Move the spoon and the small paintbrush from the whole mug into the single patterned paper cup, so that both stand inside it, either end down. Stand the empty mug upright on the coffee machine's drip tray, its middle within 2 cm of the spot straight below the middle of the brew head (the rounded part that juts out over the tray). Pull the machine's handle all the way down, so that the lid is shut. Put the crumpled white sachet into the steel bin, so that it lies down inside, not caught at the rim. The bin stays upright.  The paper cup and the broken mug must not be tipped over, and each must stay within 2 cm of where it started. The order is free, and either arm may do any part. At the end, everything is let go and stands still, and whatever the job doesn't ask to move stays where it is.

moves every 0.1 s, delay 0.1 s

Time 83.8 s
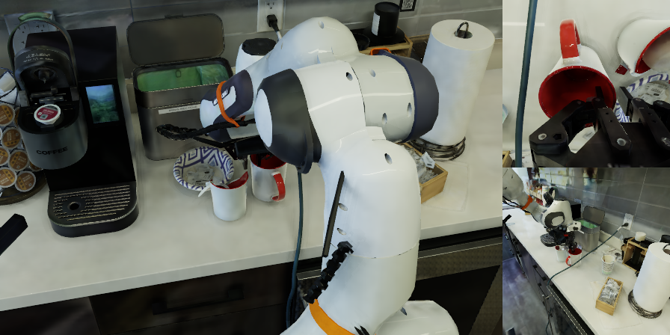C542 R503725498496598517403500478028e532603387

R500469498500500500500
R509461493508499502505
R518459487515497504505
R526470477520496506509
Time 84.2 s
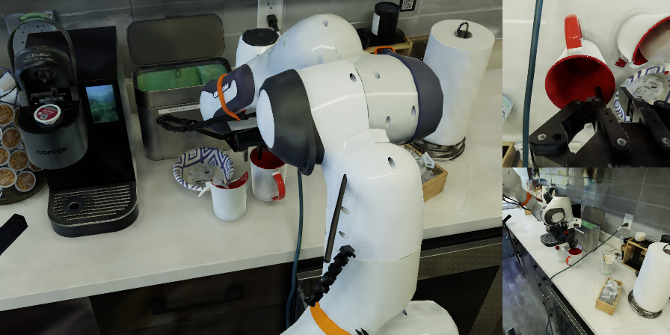C542 R504718500495598520403500477031e533602384

R529483468521495507506
R526492466518496506500
R522496466515497505505
R518496471513498504505
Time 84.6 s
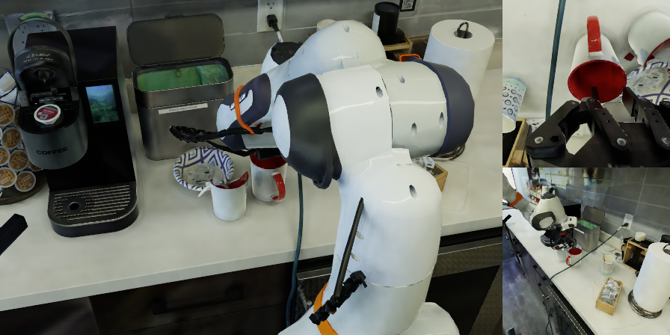C542 R511713496489592538404499473039e536597373

R515495475511498503500
R513495479509498502500
R510495481508499502500
R510496483508499501500
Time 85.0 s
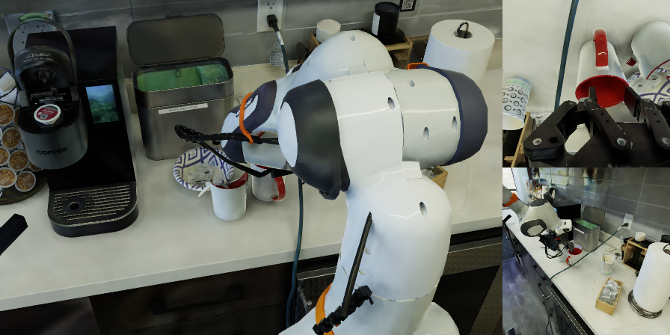C542 R515713491485588546404499471043e538595368

R510496484508499501500
R511497485507499501500
R510497486506500500500
R509496489504500500500
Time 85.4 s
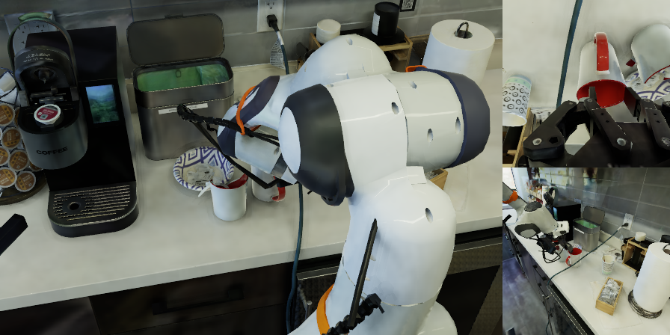C542 R516713489482585550405499469043e538595366

R508497490503501499500
R507497492
R507497492
R507497492
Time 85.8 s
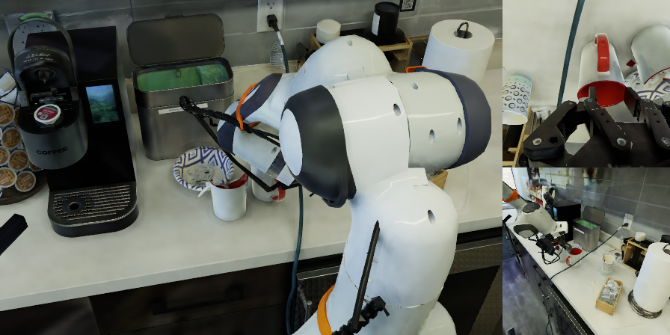C542 R517712488482584551405499469043e538595365

R506497492
R505498493
R503498494
R501499497
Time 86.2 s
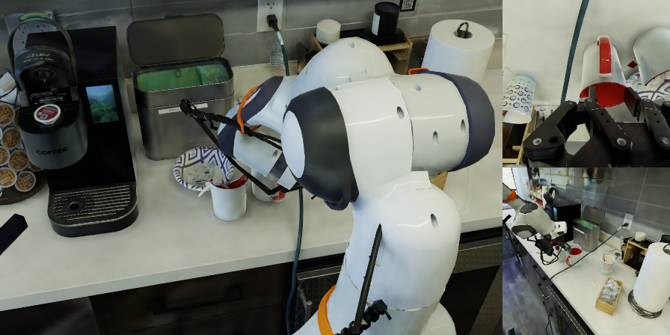C542 R518712487483583553405500470043e538594364

hold
hold
hold
R501501502
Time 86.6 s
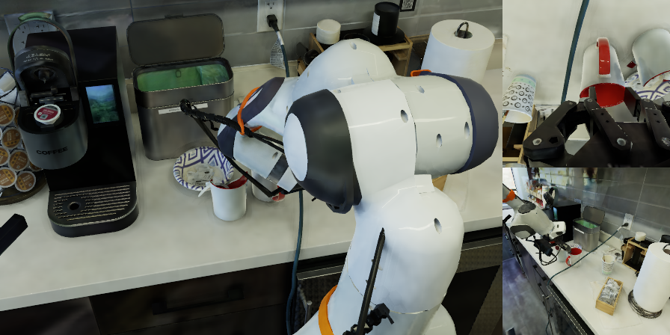C542 R518712486483583553405500470043e539594363

hold
hold
hold
R499500502
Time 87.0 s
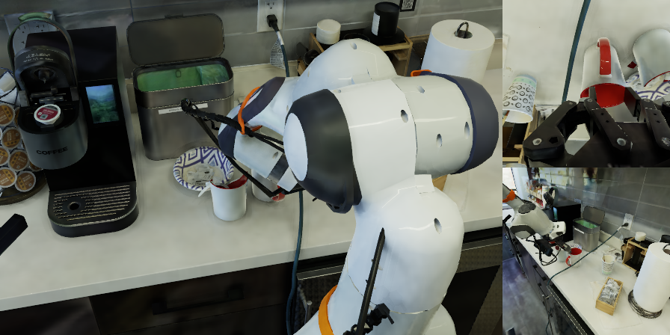C542 R518712486483583553405500470043e539594363

R499500502
R499500502
R499509502
R499518502500499500500
R499526502
R499531505
R500532508
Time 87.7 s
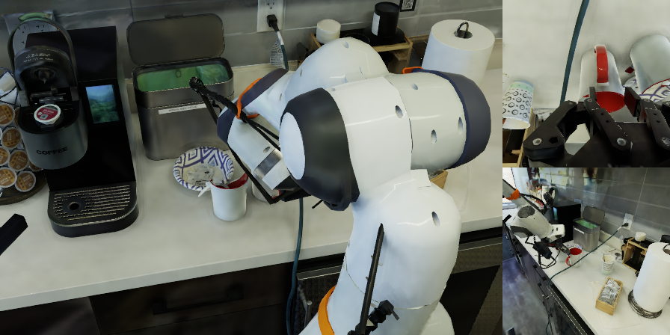C542 R518716484481583553405498469043e537595366

R501530510500499498500
R502524510
R500520512
R499516512
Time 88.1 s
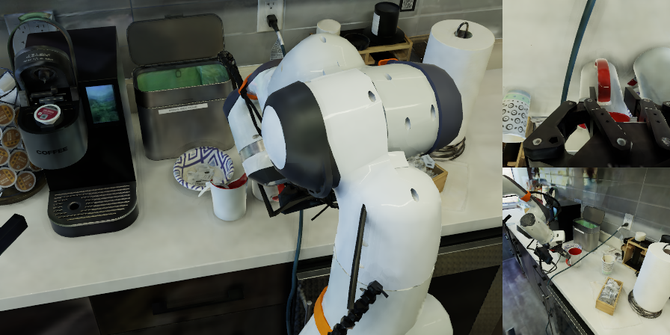C542 R518723484482583553405499469043e533597372

R498514512
R498512510
R498510511
R497509512
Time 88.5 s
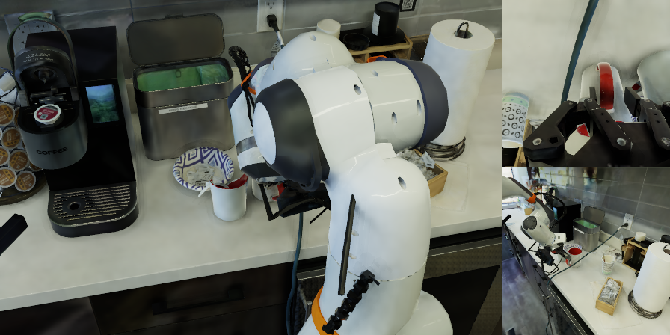C542 R518727486483583553405500468043e531599377

R497508513
R497508513
R498507510
R499506508
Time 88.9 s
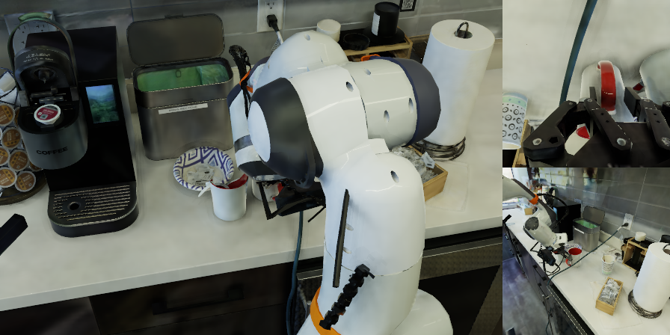C542 R517728488483583553405501468043e529600379

R499505506
R499503505
R499503505
R499503504
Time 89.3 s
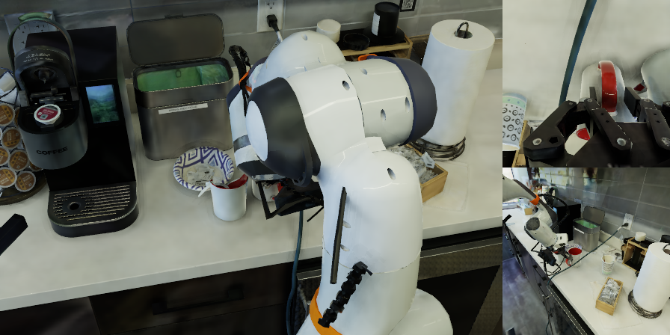C542 R517729488483583553405501468043e529600380

R500503504500499501460
R501502503500499500460
R501501502500500500460
R500500501500500500469
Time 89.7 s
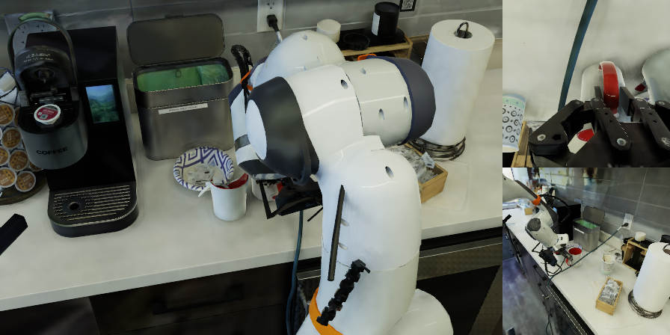C542 R517730489482583553405500468030e529601381

R499499501500500500479
R499499500500500500481
R499499500500500500481
R499499500500500500481
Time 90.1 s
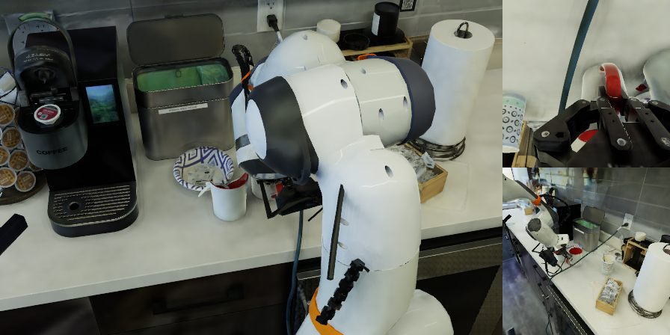C542 R517730489482583553405500468018e529601381

hold
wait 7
R500484500
R500469500
R501456498
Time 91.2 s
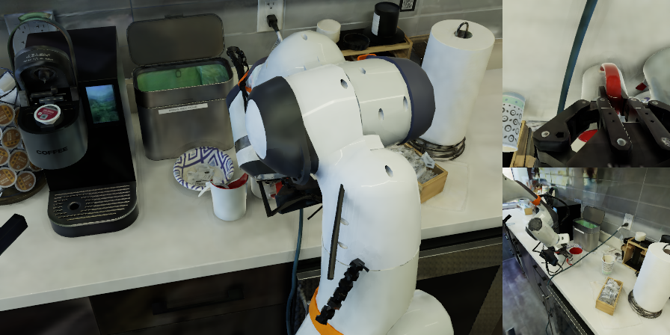C542 R517729491482584552406500467018e529601380

R500455492
R502450489502501502490
R504456486502501502490
R503452486501501503490
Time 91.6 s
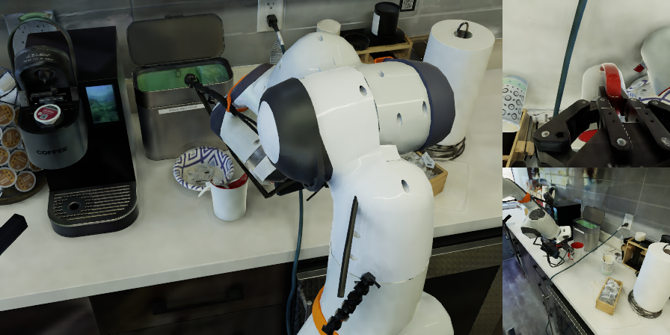C542 R516719493483584552406502467018e533598374

R502461485
R501453485
R487448486500498502490
R472442486500495502490
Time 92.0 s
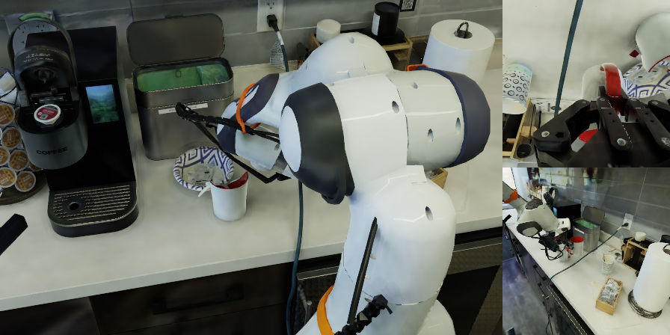C542 R516709493483583553406502467018e538595367

R460451485500492502490
R455463486500491502490
R454474489500490501490
R467483493500493501490
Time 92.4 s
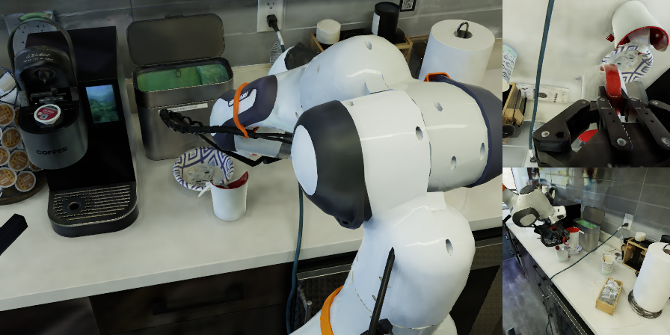C542 R504696489478583551409501459018e540593357

R465490492500491501490
R462494491500488501490
R456497489500485501490
R464497492500487502490
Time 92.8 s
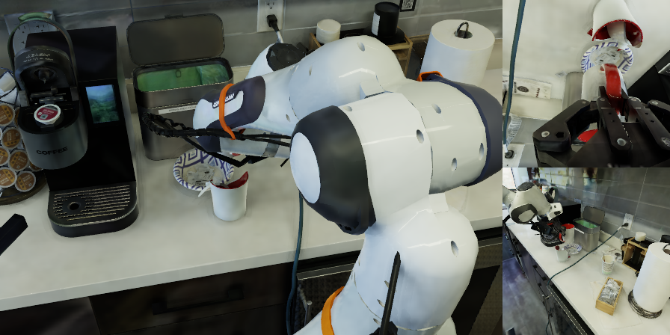C542 R495694487474583550412501453018e540593356

R464501492499486502490
R464505492500484501490
R461508491500482501490
R457510490500481501490
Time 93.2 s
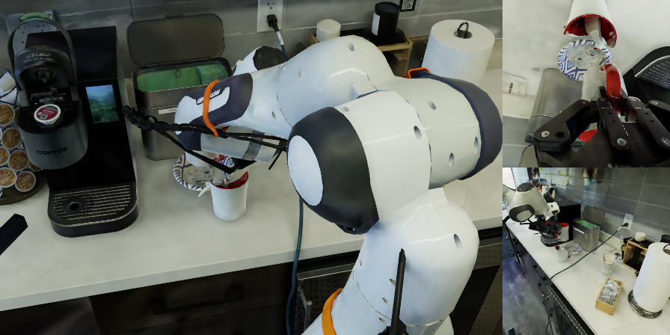C542 R482696482467583544421501439018e538593358

R456512489500481501490
R455512489500481501490
R467507494500486502490
R466507494500487502490
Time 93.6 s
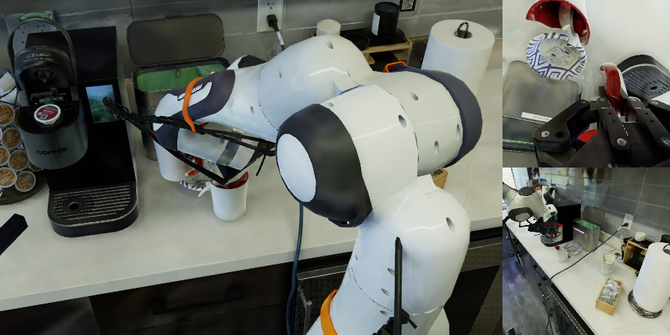C542 R471701478460584538432501427018e536594361

R464508493501487502490
R458510491501486502490
R464507493500488502490
R462508492500489502490
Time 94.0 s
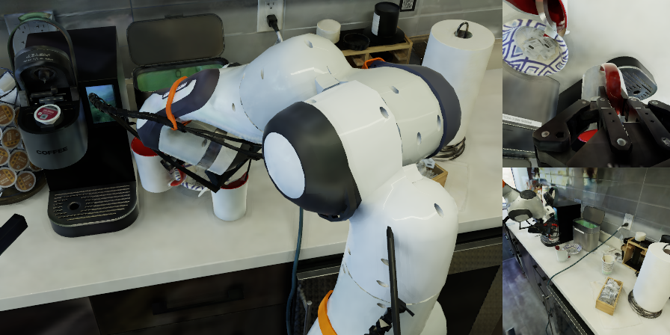C542 R460706474456584532442501418018e532595364

R460508492500490502490
R458508491501490502490
R462507492500491502490
R467506494501493502490
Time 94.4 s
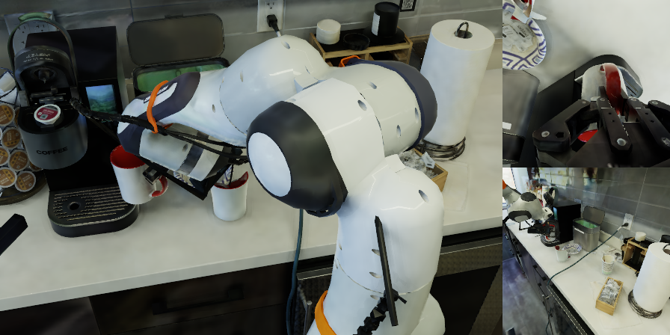C542 R450710470453584527451500413018e527596368

R472504496501494502490
R476502498501495503490
R479500499501496503490
R482499500501496502490
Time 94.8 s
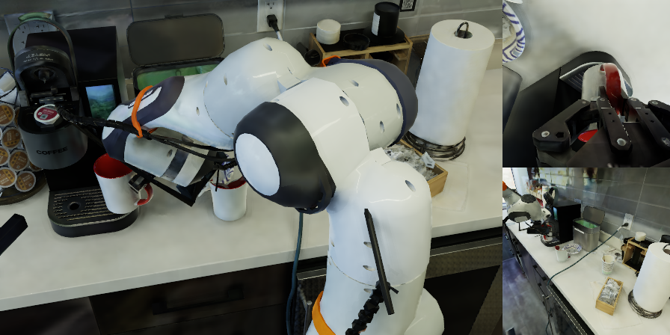C542 R442713467451584524456500410018e524598370

R484498500501497502490
R484497500501497502490
R485497499501497502490
R485497499501497502490
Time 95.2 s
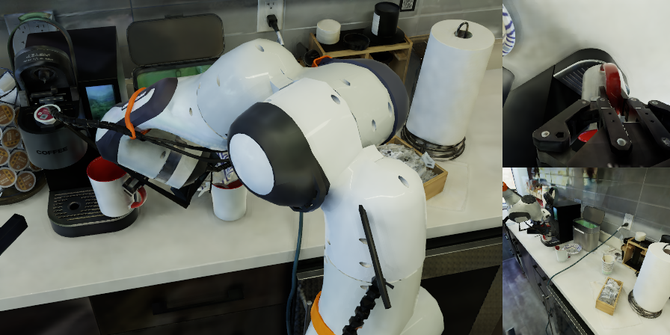C542 R439714466451584523458500409018e522599371

R487497499501497502490
R489496501501498502490
R492495502501499502490
R493495502
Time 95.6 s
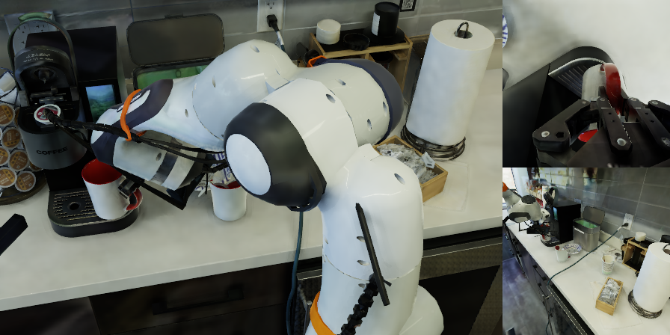C542 R437715466451584522459500409018e521599372

R494494502
R494494502
R495495501
R497497501
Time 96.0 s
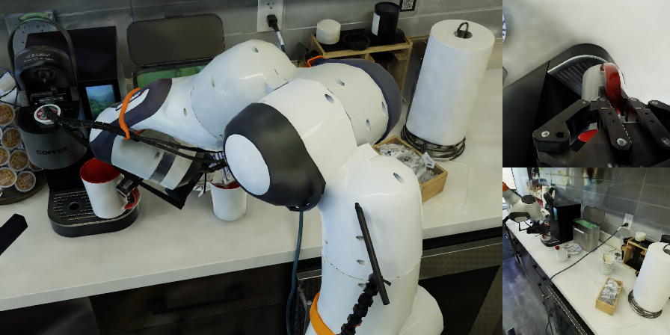C542 R436714466450584522459499409018e521599372

hold
R502500501
R502500501
hold
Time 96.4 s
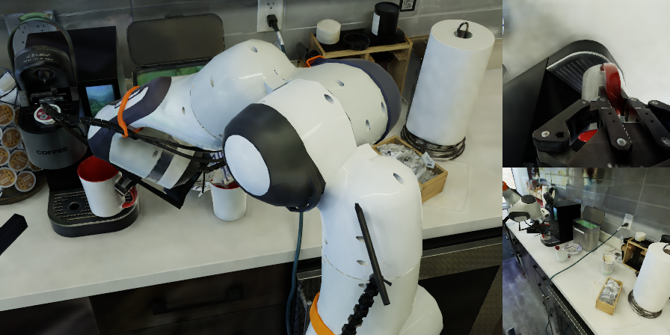C542 R435714466449583522460500408018e521599372

hold
hold
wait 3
R488502503
R476503505
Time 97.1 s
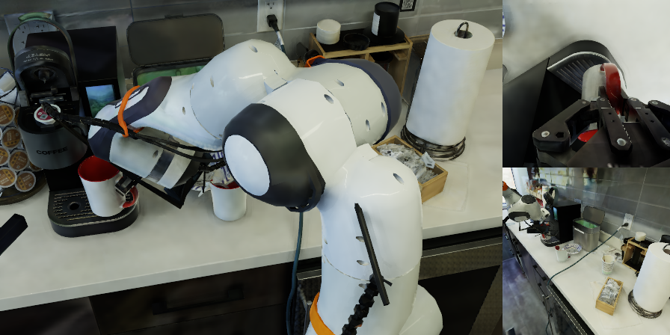C542 R435714466449583522460500408018e520599372

R464505509
R459507511
R467507511
R471508512
